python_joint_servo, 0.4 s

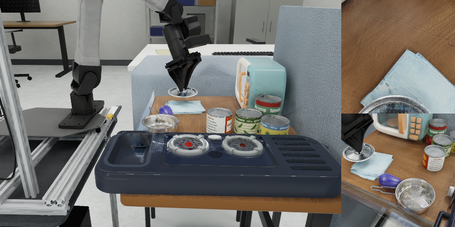R joints 36 99 65 -46 27 74, 285 160 58, 37 -28 -89, -64 -77 -3, 14. Camera 307 -750 329, -6 93 -37, 100 7 0
arm.servo_j([0.629, 1.734, 1.130, -0.811, 0.464, 1.295])
arm.gripper.move(0.014)

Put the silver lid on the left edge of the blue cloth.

arm.servo_j([0.641, 1.787, 1.090, -0.776, 0.476, 1.310])
arm.gripper.move(0.000)
